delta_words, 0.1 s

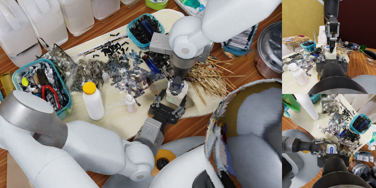R 109 1121 494, -1 100 0, 27 0 96, 57. L 111 1168 491, 42 37 83, 89 0 -45, 58. Camera 1230, 0 92 38, 100 0 0

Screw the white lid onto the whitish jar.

R left 1 down 2 cw 3 close 40 L left 2 down 1 tipaway 0 close 40
